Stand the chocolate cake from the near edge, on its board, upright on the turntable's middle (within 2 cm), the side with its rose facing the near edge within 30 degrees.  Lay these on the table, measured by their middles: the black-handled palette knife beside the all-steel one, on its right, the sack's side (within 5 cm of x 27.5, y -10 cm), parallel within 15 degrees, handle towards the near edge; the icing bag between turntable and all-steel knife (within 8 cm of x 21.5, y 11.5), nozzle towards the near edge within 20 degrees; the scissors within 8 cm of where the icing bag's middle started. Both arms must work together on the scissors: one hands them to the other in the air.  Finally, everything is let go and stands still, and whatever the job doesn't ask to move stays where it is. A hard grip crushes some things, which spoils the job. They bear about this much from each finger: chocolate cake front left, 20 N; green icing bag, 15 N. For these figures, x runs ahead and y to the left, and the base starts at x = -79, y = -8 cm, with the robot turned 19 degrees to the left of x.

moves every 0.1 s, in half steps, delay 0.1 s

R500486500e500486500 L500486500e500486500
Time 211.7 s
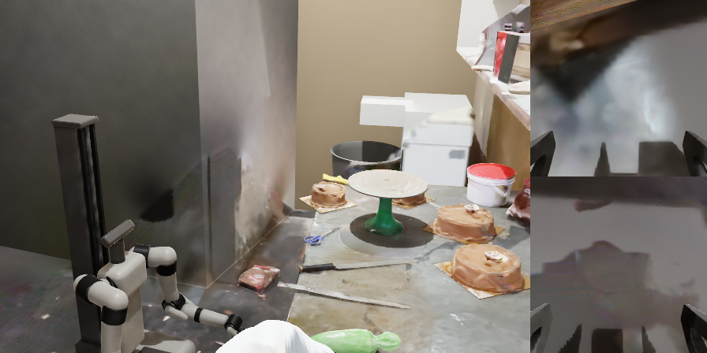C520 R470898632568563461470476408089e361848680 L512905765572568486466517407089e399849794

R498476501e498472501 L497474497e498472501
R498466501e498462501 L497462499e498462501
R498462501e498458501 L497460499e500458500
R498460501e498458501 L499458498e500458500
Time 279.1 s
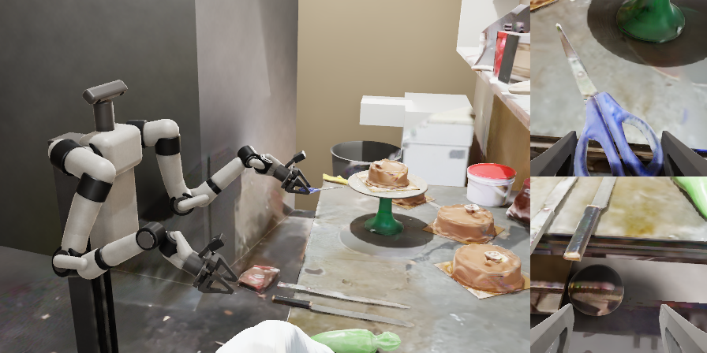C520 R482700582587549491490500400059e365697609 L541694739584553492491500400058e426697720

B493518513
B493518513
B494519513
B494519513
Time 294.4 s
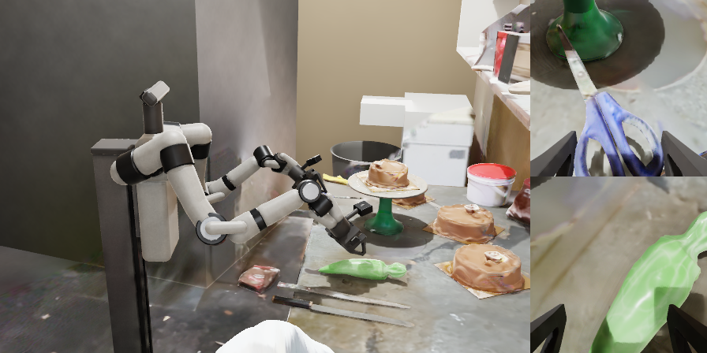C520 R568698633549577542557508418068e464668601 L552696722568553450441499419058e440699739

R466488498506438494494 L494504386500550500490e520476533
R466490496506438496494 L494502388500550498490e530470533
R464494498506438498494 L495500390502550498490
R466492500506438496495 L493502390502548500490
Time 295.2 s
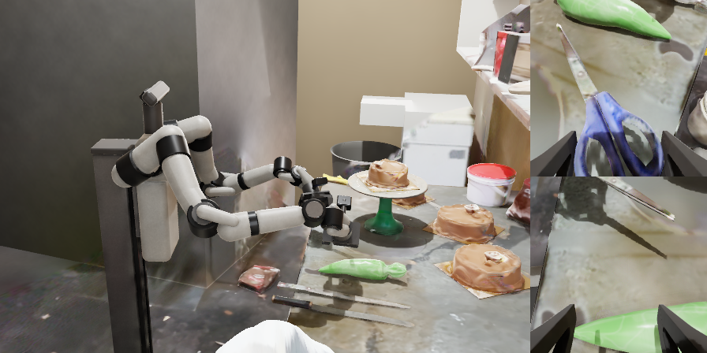C520 R555694635499567574600504497056e464653592 L548700674517554417402499479058e455688742

R475484513508444496500e546452542 L499492390498546498490
R479480513506454496500 L497490394500544498490
R489482513504474496500 L498488416500534498490
R500478502500490498500e524440535 L501486436498526498490
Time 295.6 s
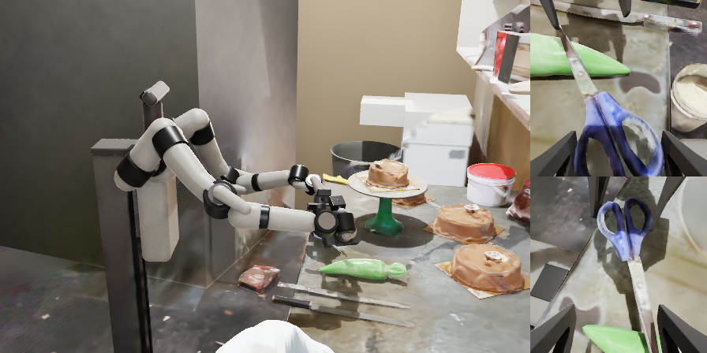C520 R550695637478564573596501528056e472644600 L546700654492553416400499509058e466682735

R504478500e511470515 L502490468498514498490e525474487
R498492498 L499494486e512484501
R496498504 L502494496
R494500500
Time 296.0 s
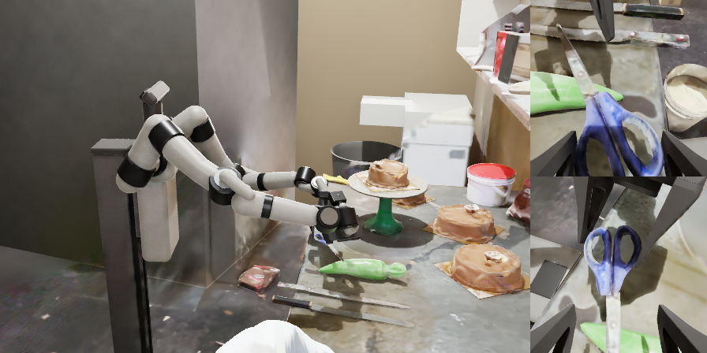C520 R552691636479565573596499528056e475638604 L546699649486553416401500516058e470678731

Re498504494
Re498504494
Re498504494
Re498506494
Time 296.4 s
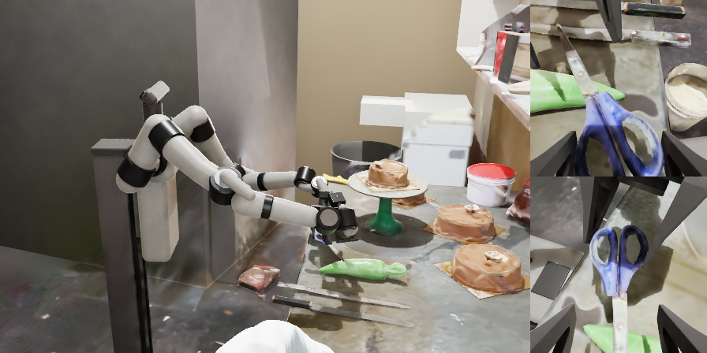C520 R551692636478564573596500528056e475638604 L546699650487553416401500516058e470678731

Re496506494
Re496506494
Re496508492
R497506512
R491516524
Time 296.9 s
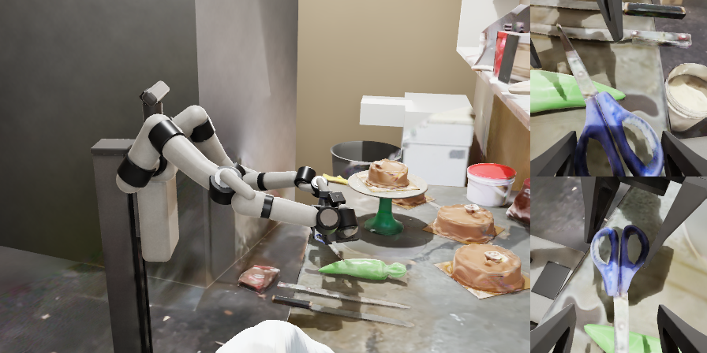C520 R550692637477564573596501529056e475638604 L546699650487553416401500516058e471678731

R493520526
R497516516
R498516506
R498518506
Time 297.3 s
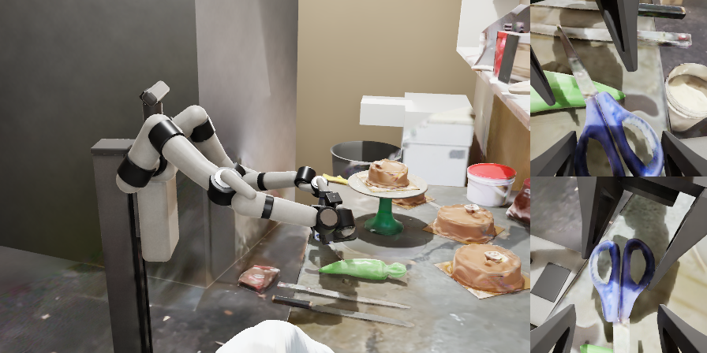C520 R549696642476564573595500531056e474639604 L546699650487553416401500516058e471678731

R500510504
R500510504
R502512506
R500516506
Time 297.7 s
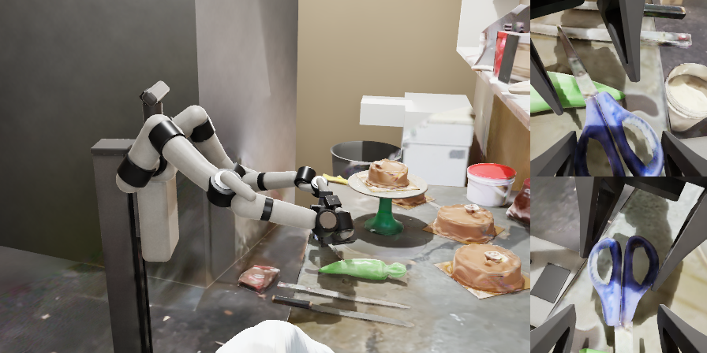C520 R548698642477564573595501530056e474640604 L546699650487553416401500516058e471678731

R500518504
R502510502500500498492
R504506500500500498492
R504500500500502498485
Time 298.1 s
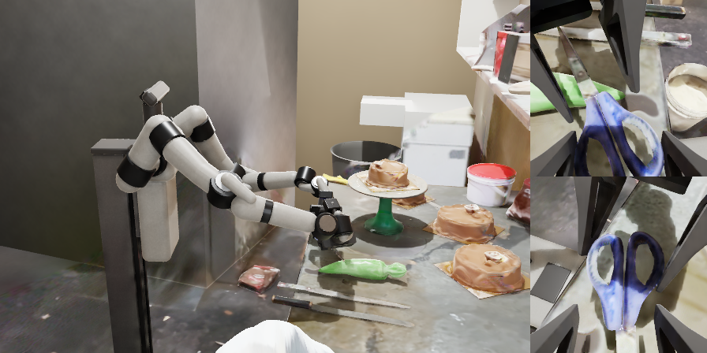C520 R548700643477564573595500530048e474641604 L546699650487553416401500516058e471678731

R502500500500502500485
R502500498500502500485
R502500500500502500485
R502500498500500500485
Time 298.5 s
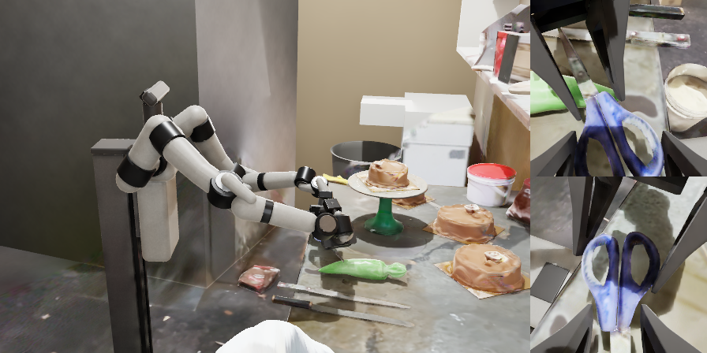C520 R548700643477564573595500530032e474641604 L546699649486552416401500516058e471678731

R500500500500500500485
R500500498500500500492
R500498498500500500492
R500498500500500500492
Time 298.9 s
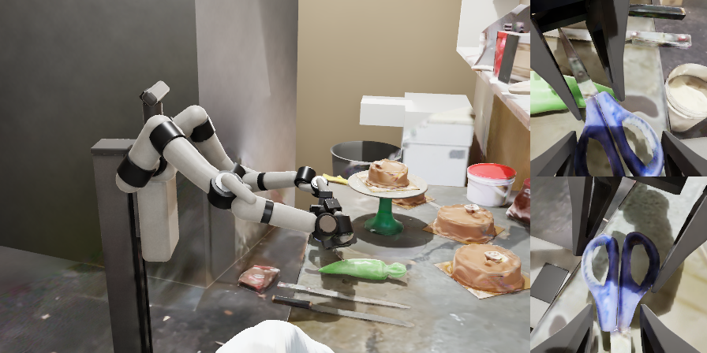C520 R549700643477564573595500530032e474641605 L546699649487552416401500516058e471678731

hold
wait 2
L500500502500498500522
L500500500500498500522
L500498500500500500516
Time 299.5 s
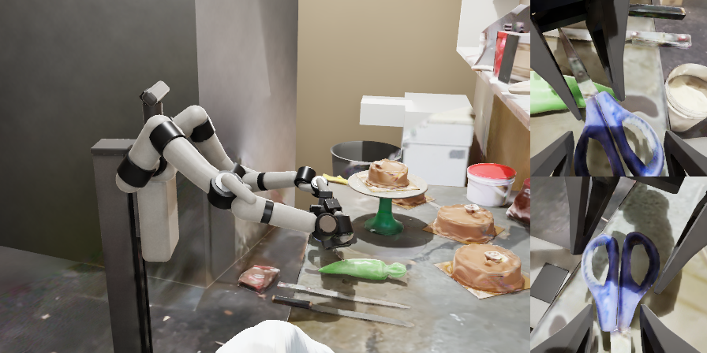C520 R549700643477564573595500530032e474641605 L546699649487552416401500516077e471678731

hold
hold
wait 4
L503492522
L506484544
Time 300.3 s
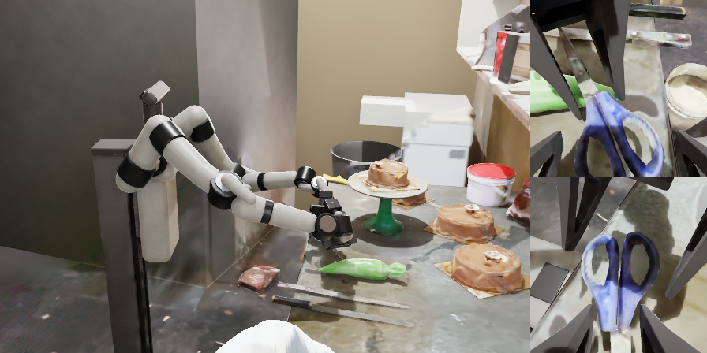C520 R549700643477564573595500530032e474641604 L546699650487553416401500516078e470678733

R501500480500512500490 L512476575502496500500
R502502458500522500490 L511472594502494500500
R508502417498538500490 L501482598500480500500e466492578
R511500395498550498490 L491502595498466502500e442508583
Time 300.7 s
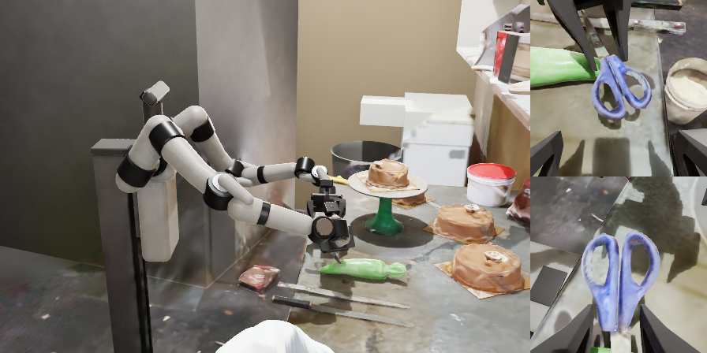C520 R549702637487564576599501516032e469640598 L549692667493552415400502509078e465678742

R508502385498554498490 L479522601500450502492
R508498381498556498490 L473530605500440504492
R508500383500556500490 L463534600498442504485
R506502386500556500490 L463536596496442504489
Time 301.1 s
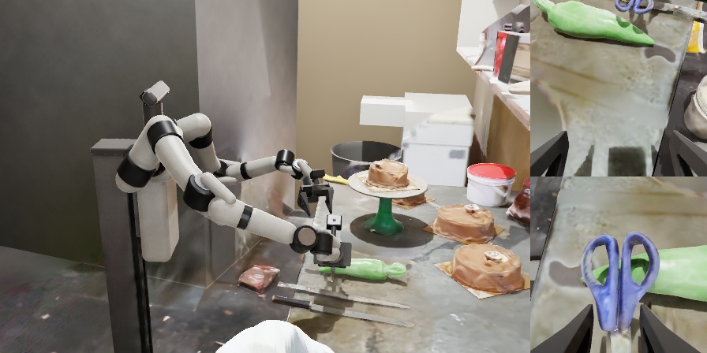C520 R551702614517564575597500477032e459635586 L545695688528551419405503469065e449685754

R506500388498556500490 L465534590496444504495
R502506388498554500490 L464530580496448504500
R504504388500554500490 L473522559496460502500
R504504388500556500490 L482514539496472502500
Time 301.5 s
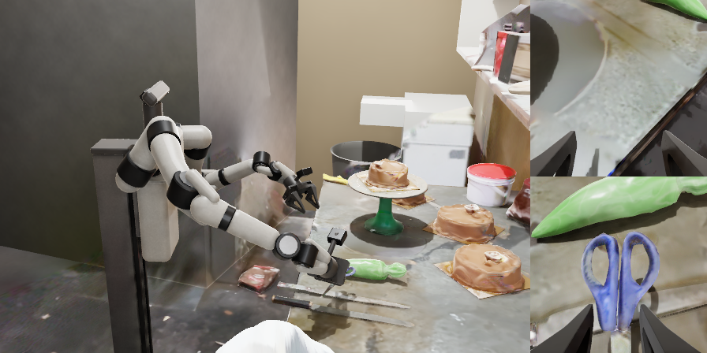C520 R553703591545564562581500441032e451632580 L540700706555551434422502437059e431693754

R502506390500554500490 L491506518496486502500e478504497
R502506390500554500490e475502481 L496498504e494494508
R504506388498556500490e479506485
R502504388498554500490
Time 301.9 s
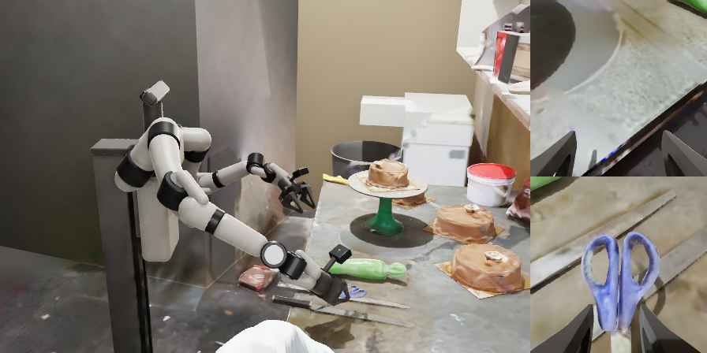C520 R553705568566564539551500414032e447632577 L539701708558550436426500432059e427695753

R502504392500554500490
R506500386500556498490
R504508390500554500490
R505514400500550500490
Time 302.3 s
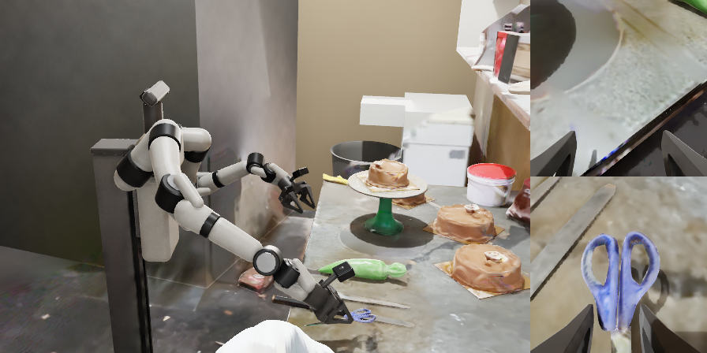C520 R554705544576564510514499401031e447634577 L539701708558550436426500432059e427695753

R505540448502530500490 Le501488514
R503562484502512500490 Le501488516
R500562502
R502544506 L502498502
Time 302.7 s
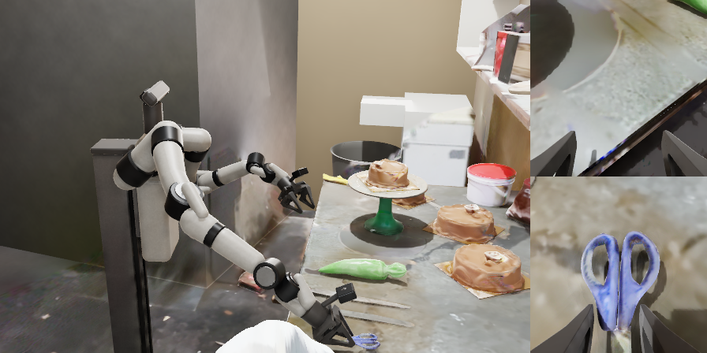C520 R553716537576565499499500400031e451640579 L538701708558550436426499432059e427694755

R504516504500500498526 L502498500
R506498502500500498526e496508496
R504498502500500500517
hold
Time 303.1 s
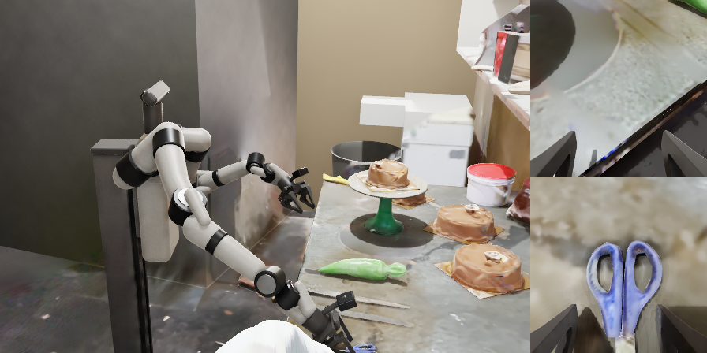C520 R556717538577564500500500400055e453643580 L538701708559550436427500432059e427694755

R494502496
R496500496
R500496496
hold
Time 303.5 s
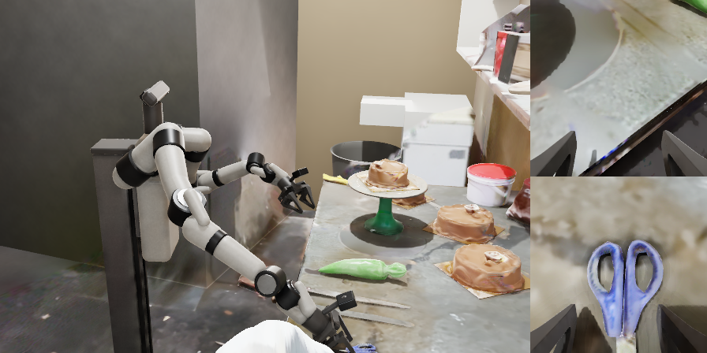C520 R555717537576564500500500400055e452643579 L538701708559550436427500432059e427694755

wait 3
R496476500
R490454501
R466432496500500496500
R449408489500502492500
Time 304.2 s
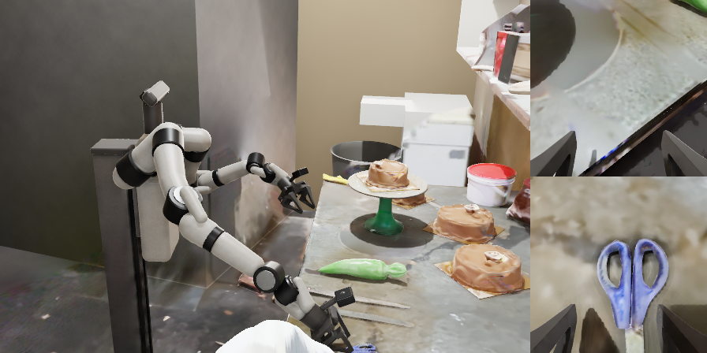C520 R552712540576564502501501400055e446637576 L538701708559550436427500432059e427694755

R423418480497502490500
R409428479497502486500
R403442483497502486500
R405448485497504488500
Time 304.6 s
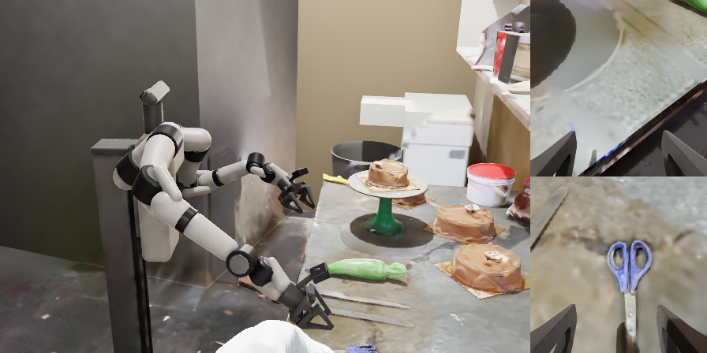C520 R536697539582557502502500400055e431623571 L538701708559550436427500432059e427694755

R427456488500504492500
R449464491500502494500
R478476497500500494500
R494488502
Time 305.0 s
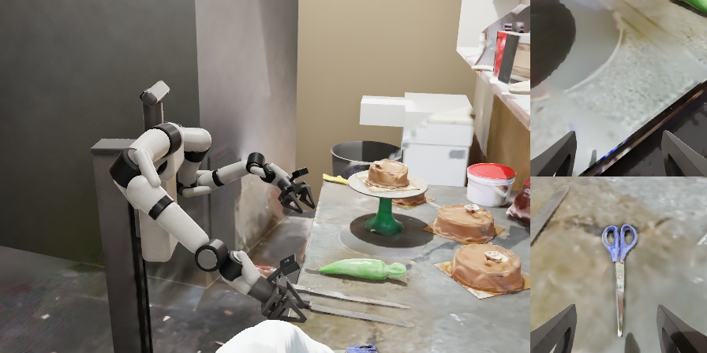C520 R524692537584554499499499400055e422615571 L538701708559550436427500432059e427694755

hold
R500498506
R500498504
R500498504
R502498504
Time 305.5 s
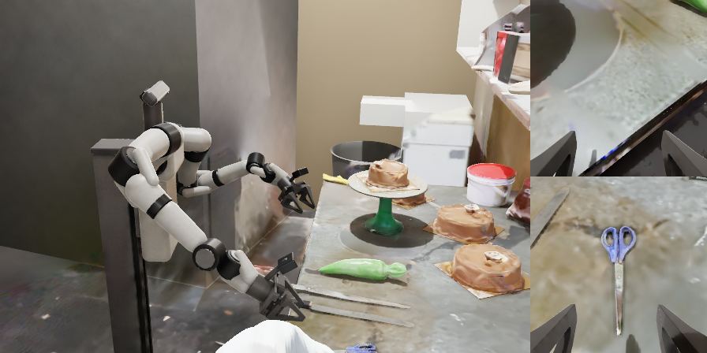C520 R524692537584554499499499400055e421614571 L538701708559550436427500432059e427694755

R502498504
hold
hold
hold
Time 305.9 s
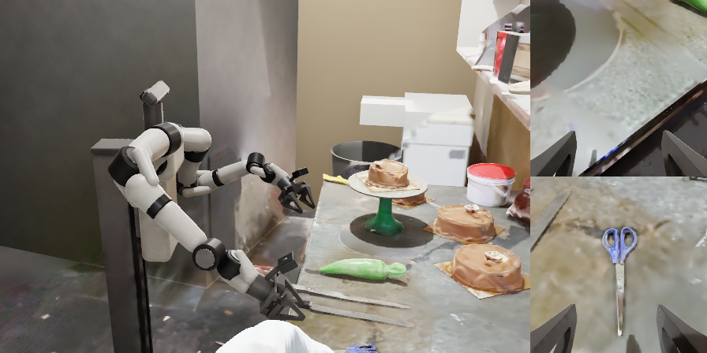C520 R524691537585553499500499400055e421614571 L538701708559550436427500432059e427694755

hold
hold
hold
hold
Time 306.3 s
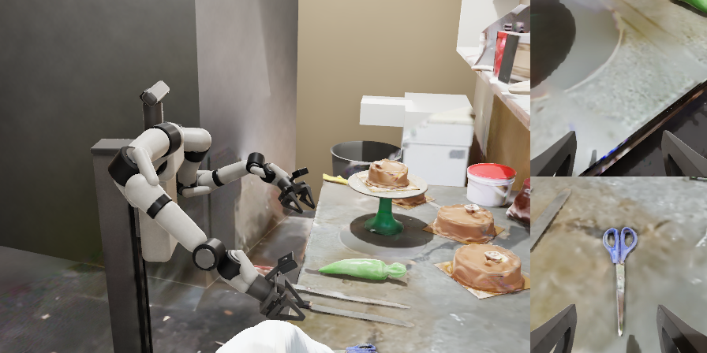C520 R524691537585553499500499400055e421614571 L538701708559550436427500432059e427694755

hold
hold
hold
hold
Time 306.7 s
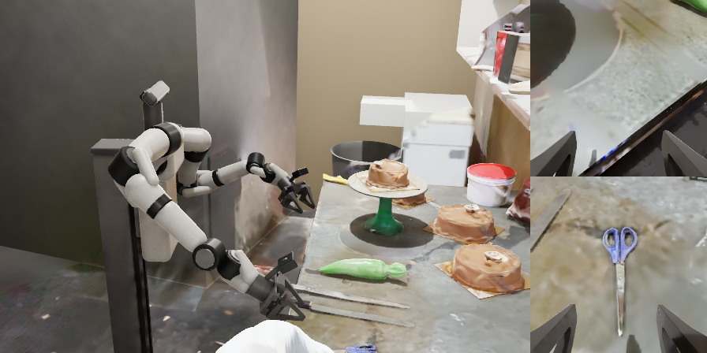C520 R524691537585553499500499400055e421614571 L538701708559550436427500432059e427694755

done
